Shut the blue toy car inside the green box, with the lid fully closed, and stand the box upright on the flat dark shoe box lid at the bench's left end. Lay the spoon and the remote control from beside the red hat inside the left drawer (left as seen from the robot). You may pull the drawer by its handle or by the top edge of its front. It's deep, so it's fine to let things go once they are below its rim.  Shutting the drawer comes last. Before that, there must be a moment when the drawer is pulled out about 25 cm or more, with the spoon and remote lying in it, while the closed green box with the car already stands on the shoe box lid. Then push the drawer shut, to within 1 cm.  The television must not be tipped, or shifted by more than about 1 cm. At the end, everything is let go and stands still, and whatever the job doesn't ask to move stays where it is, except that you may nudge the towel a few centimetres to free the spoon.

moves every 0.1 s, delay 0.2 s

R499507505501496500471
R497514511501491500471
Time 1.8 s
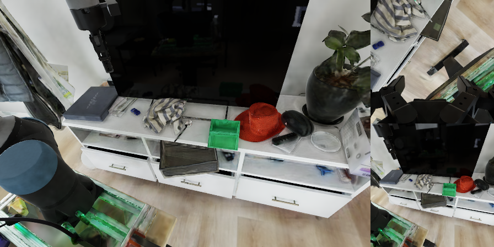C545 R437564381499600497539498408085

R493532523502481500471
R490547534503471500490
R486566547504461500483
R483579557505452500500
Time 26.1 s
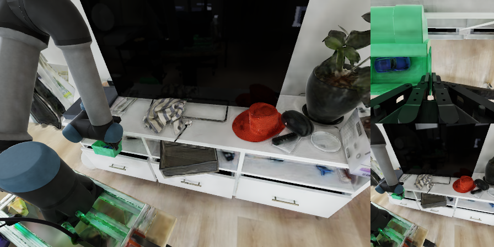C545 R391686397499600498597500474004

R501511503
R500506501
R500504499
R500503499
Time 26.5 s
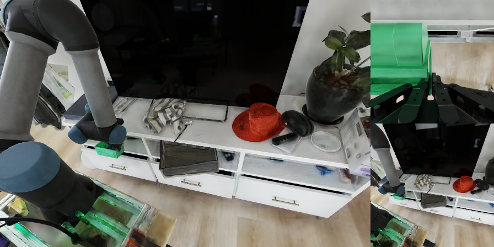C545 R392691399499600497597500474004

R500502499
hold
hold
hold
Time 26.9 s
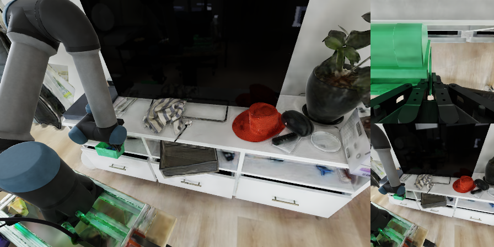C545 R392692399499600497597500474004

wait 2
R498495492
R496491485
R494479475
R492469468
R493449473502500500496
R495433480504500499496
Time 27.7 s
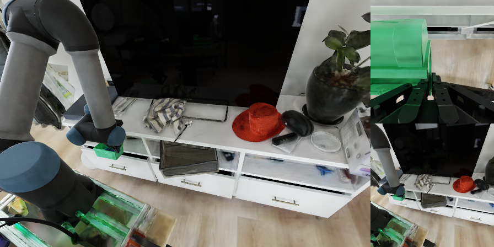C545 R391690396499600497597500474004

R497414487506500499496
R498400492507500498496
R497398498507500498496
R495400503507500498496
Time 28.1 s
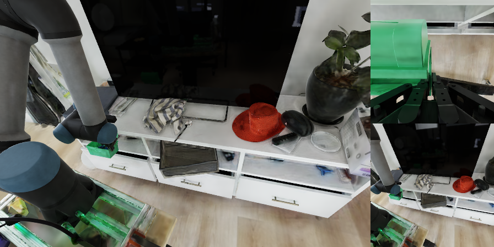C545 R390676391500600500597500474004

R487418518507500498496
R479434532507500498496
R467454555508500498496
R458468574509500498496
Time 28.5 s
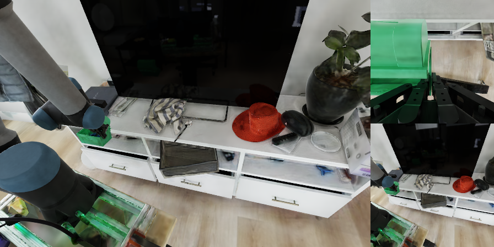C545 R389653392502600506597500474004

R451478589509500498496
R446484597510500498496
R444488601509500498496
R442490603510500498496
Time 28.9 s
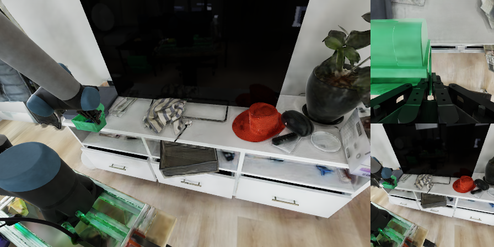C545 R380643408504599513597500474004

R444495601509500498496
R446499598509500498496
R450507591507500498496
R454514585506500498496
